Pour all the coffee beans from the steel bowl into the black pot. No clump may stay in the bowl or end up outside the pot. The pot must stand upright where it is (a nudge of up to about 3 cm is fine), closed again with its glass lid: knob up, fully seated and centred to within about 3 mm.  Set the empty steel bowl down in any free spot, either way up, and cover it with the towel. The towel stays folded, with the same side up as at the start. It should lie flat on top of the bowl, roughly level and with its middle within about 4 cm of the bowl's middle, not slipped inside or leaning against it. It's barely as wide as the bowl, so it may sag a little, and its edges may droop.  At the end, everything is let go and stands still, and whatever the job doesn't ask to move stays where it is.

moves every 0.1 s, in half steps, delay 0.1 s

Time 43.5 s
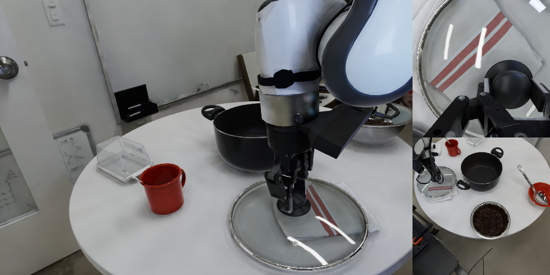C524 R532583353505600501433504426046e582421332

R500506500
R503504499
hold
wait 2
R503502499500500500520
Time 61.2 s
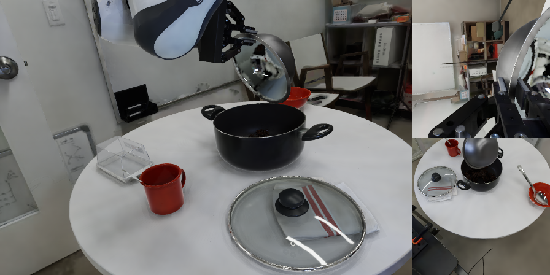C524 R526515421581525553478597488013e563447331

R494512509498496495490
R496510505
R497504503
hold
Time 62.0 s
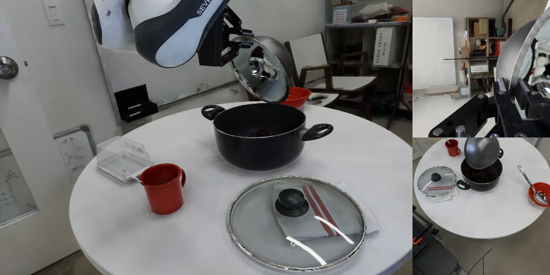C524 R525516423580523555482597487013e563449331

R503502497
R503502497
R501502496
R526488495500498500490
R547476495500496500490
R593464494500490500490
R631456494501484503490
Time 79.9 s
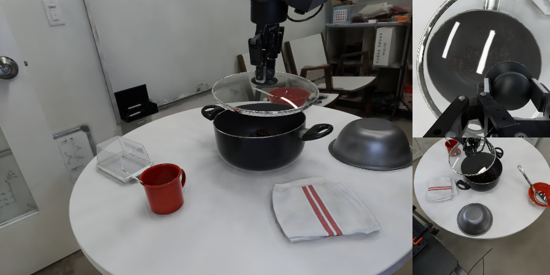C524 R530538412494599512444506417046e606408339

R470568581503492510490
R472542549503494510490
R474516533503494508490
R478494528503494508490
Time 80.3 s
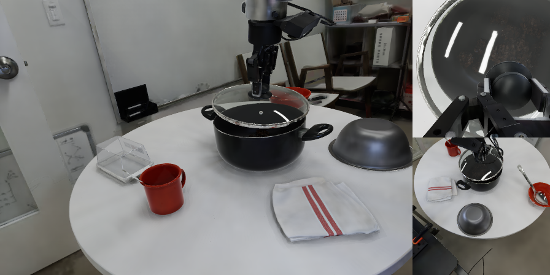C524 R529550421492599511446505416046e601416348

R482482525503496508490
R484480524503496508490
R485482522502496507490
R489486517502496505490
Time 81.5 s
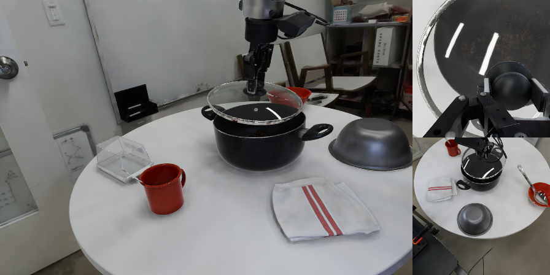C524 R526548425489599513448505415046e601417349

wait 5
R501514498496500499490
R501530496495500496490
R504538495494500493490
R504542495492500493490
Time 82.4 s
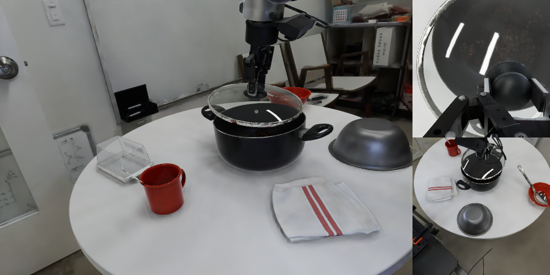C524 R526550424489599512448504415046e600418350

R506536496490500492490
R506528496491500490490
R506520496489500489490
R506516496490500487490
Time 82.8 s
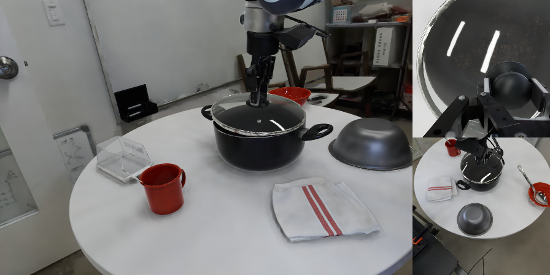C524 R527556423491599509448503415046e599420352

R505514498488500487490
R503514497488500487490
R500516500488500487490
R497518501488500487490
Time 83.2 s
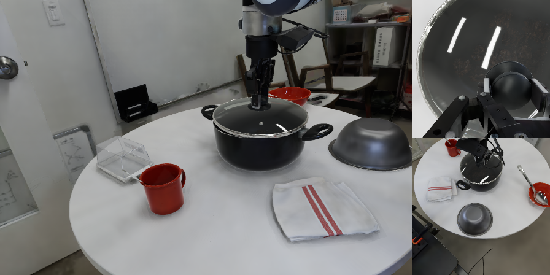C524 R528558422495600505448502415046e598422353

R497516501489500489490
R497514501492500493490
R499512502494500493490
R500510500496498494490
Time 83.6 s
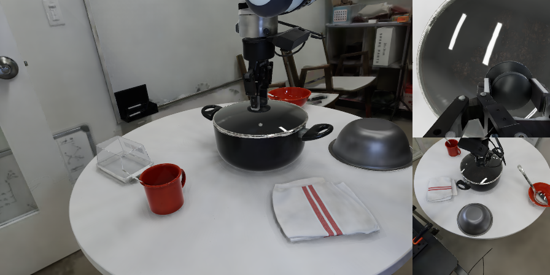C524 R528559423498600502447501415046e597424355

R501508498496498494490
R501506498496498494490
R501506498496498494490
R501506496496498494490
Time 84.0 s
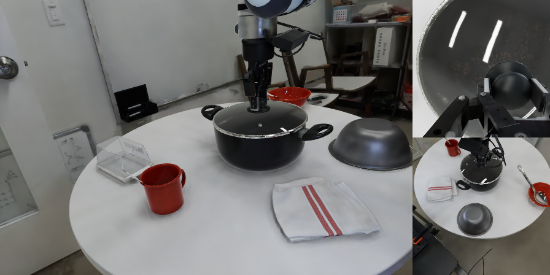C524 R527559423498600502447500415046e596425355

R501504498495500496490
R501504496
R501504496
R502504494
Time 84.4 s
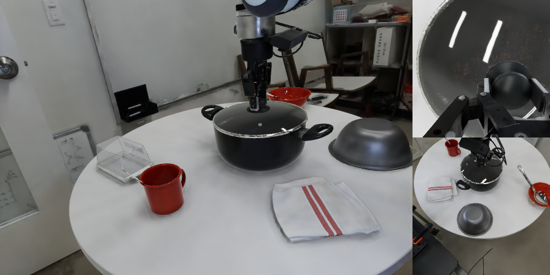C524 R527559423500600500448500415046e596425355

R504506495
R504506495
R503504497
R503504497
R503504497
R503504497
R503504497
R503504497
R503504497
R503504497
R501504496
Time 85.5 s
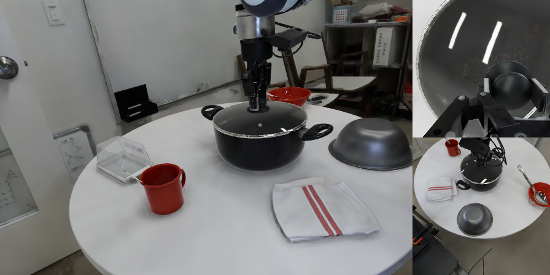C524 R527560423500600499448499415046e596426355

R501504496
R501504496
R503504497501500498520
R501504496501500498520
R503504497501500498520
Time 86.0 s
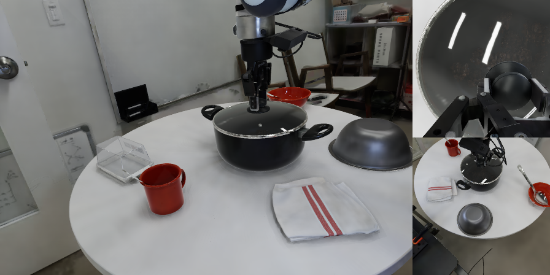C524 R527560423500600499448499415049e596426356

R501500503502500501513
R501492509504500501505
R500488511
R498488510
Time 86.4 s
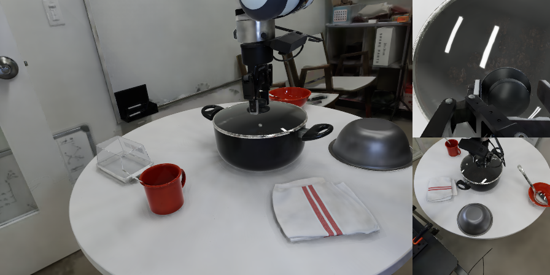C524 R528562422501600498448499415066e595426356

R496488509
R497488507
R498492506
R501496503
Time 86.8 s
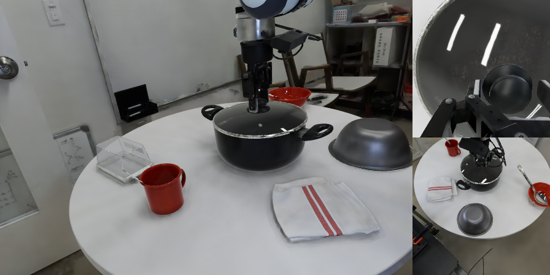C524 R527560423500600499448499415066e595426356

hold
R503478497
R503454497
R510422476501496496500
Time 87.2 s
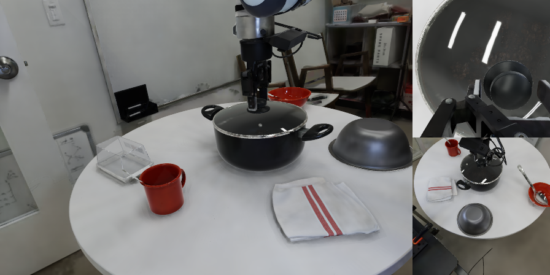C524 R527559423500600500448500415066e596425355

R515398450500492494500
R528396401499484487500
R536402364498476482500
R544438333499472480500
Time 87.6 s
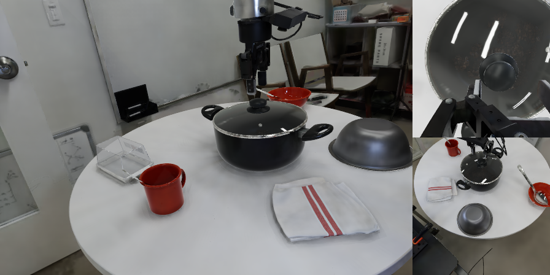C524 R527547419501600502452502413066e599418349

R550470318502470479500
R556516320504472480500
R555548326504474480500
R550572341507474483500
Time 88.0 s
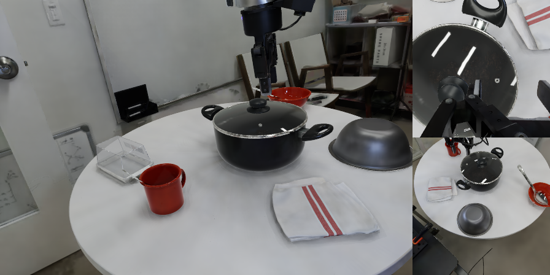C524 R531543395510599504467507406066e603408336

R542582349508476486500
R537586356507476488500
R533586356507476488500
R530586359508476490500
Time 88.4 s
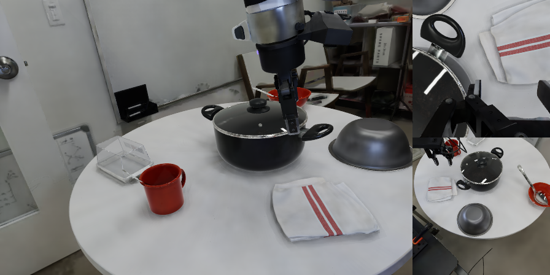C524 R538555372518598510481513403066e601407331

R525592359508476490500
R522592367508478490500
R521590375508480490500
R515574407507486492500
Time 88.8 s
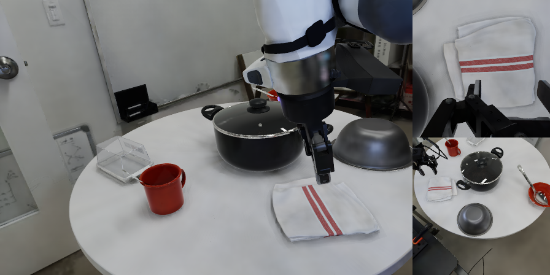C524 R542567350522596517496518402066e595409327

R509558433505490493500
R502538467503496497500
R497522490
R492512503
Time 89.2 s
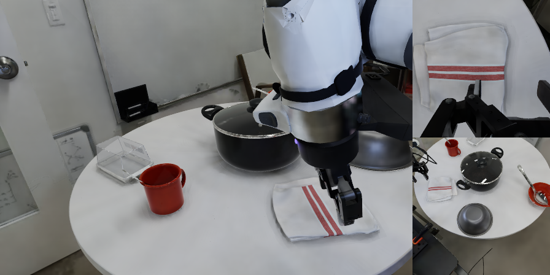C524 R545574338524595520503520402066e588412324

R491510507
R490508505
R490508503
R491508501
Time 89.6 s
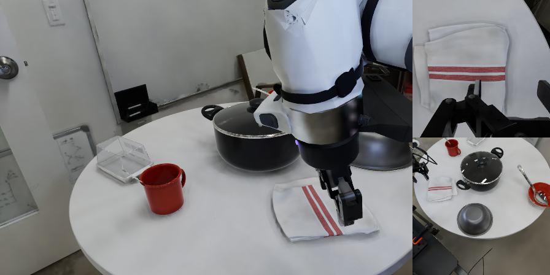C524 R545575339524595521503521402066e588413324

R491508501
R494508500
R496504500
hold
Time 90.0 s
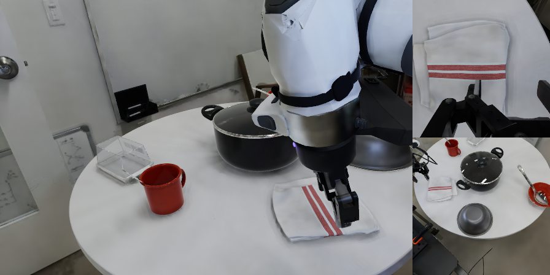C524 R544576339524595521502521402066e587413324

hold
hold
hold
hold
R507524505500500500469
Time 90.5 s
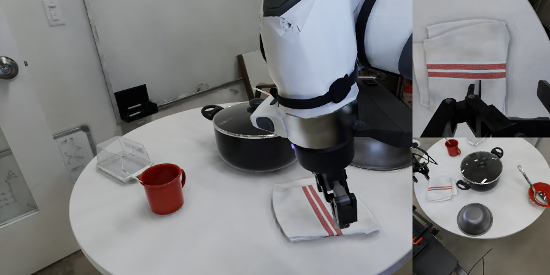C524 R544576339524595521502521402066e586414325

R511548511500500500469
R518576515500502500472
R519596516498502499482
R516590515498502499491
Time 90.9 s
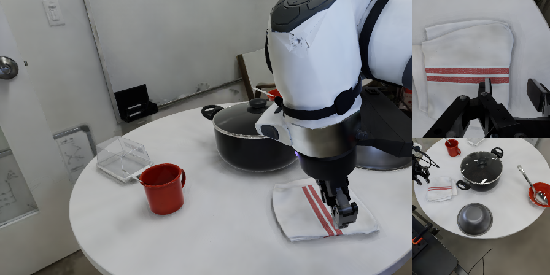C524 R546581341524595521502521402040e583417326

R511576511
R502548505
R495526502
R492510499
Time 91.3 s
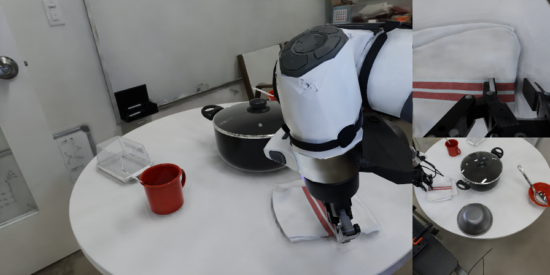C524 R549592343525595520502521402035e576424328

R492502499
R494502498
R496502499
hold
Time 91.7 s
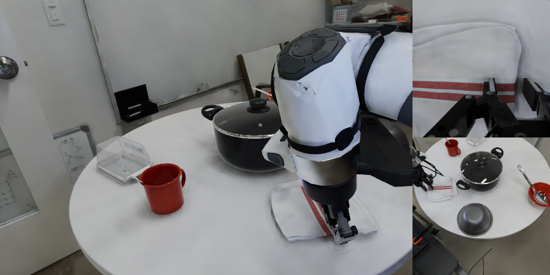C524 R548592343524595521502521402035e576425328

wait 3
R501502498500500500465
R501502498500500500465
R501502498500500500468
R503502497498500499477
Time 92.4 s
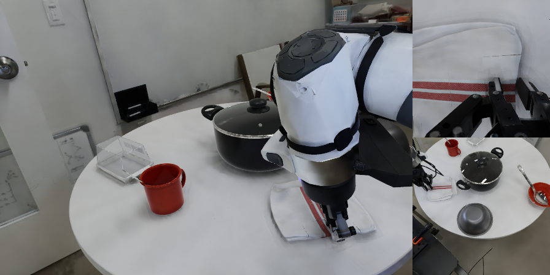C524 R547592343524595521501521402018e576425328

R504502500498500499486
R504502501498500499490
R504502501498500499490
R504502501498500499490
R504502501
R504502501
R504502501
R504502501
R504484506503500499491
R505468509507500498491
R505444521522500498491
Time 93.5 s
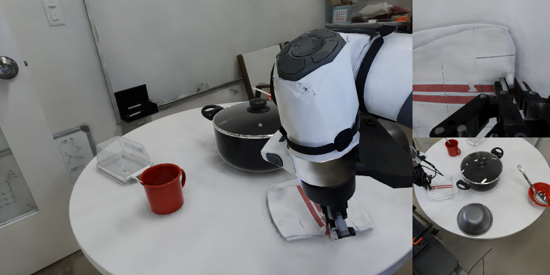C524 R547592342524595521501521402010e576425327

R504422534537500499491
R505398547554500500491
R506382552565500500491
R506374556573500501491
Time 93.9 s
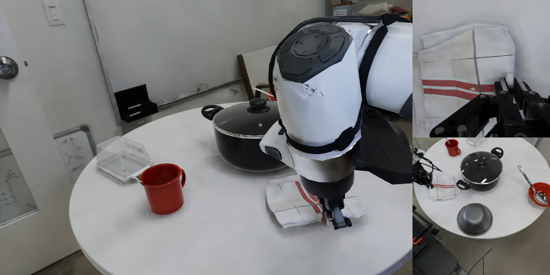C524 R547587348524591535502535407009e577422322

R506370561577500502491
R507370563574500503491
R507368563571500504491
R508358555559502504491
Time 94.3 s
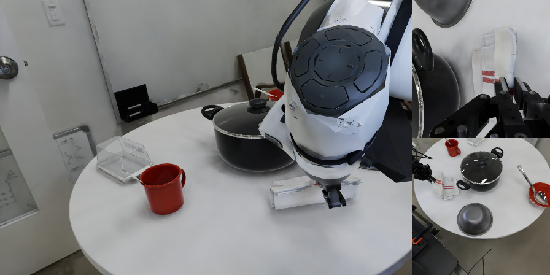C524 R546572357524572565503566425009e579418311

R509344549548502504491
R509330538535502505491
R512320530526504504491
R518306520516508502491
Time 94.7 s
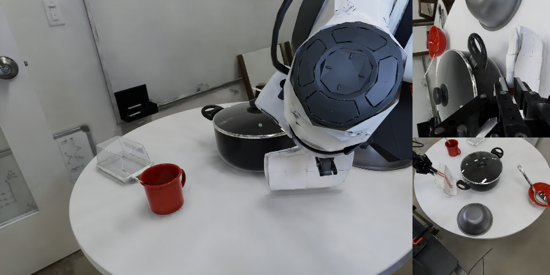C524 R545555365524556579501582442009e585413307

R525298512508512501491
R552304520503518499491
R575314534498522499491
R608348558496524499491
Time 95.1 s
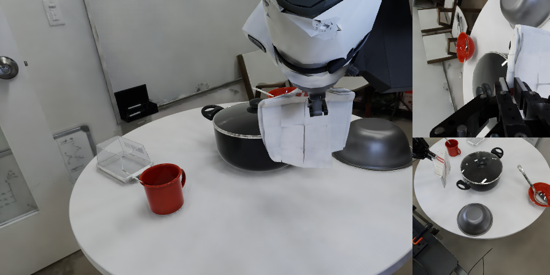C524 R545530370528551581497585448009e600403308

R631380577494526498491
R646418592493526497491
R650444600494524498491
R648462603496520499491
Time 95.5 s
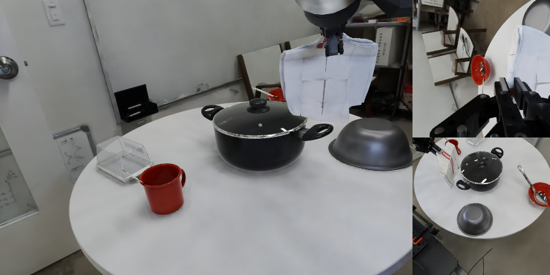C524 R560515384539552576489585448009e617397312

R643474601496516499491
R637484599496514500491
R631490599495514502491
R626500599494516504491
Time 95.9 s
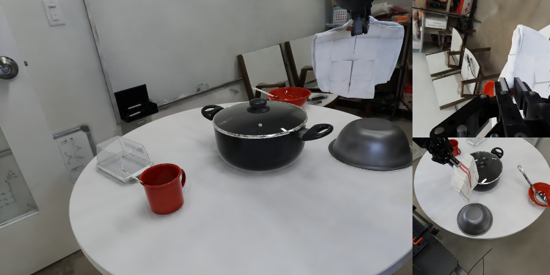C524 R581512403549551571485585450009e626396316

R625510598494516504491
R615534595495518502491
R607556594495520502491
R581586579496520499491
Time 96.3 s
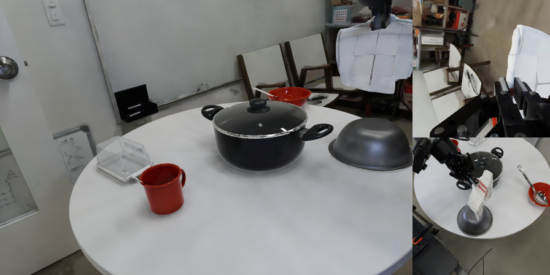C524 R600515418554554565477583450009e628397320

R555608567499520497491
R525604546501516496491
R505592530503512497491
R495558519503508497491
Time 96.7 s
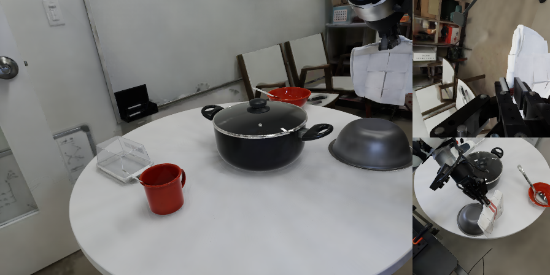C524 R611529426560555558473582449009e616401327

R490526513504506500491
R488504508504506501491
R488494502503504503491
R490492498500504504491
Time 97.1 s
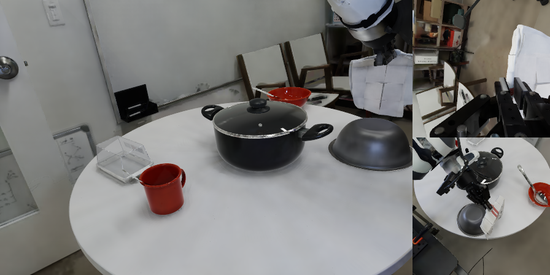C524 R611536429562553558474583451009e606405332

R491492496
R491492494
R495492496
R500492496
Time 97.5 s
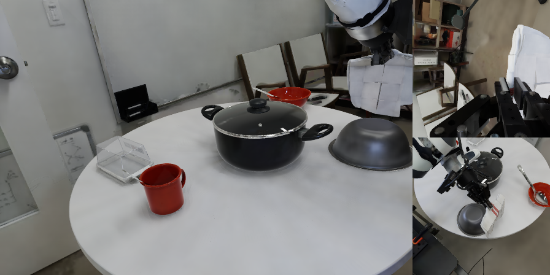C524 R610536429562554557472583452009e606405332

R501492496
R503494497
R506496496
R506498496
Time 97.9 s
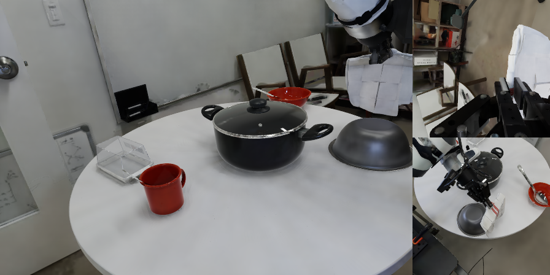C524 R609535429562554557471583452009e607405331

R506498496
R504498495
R504498495
R502498494
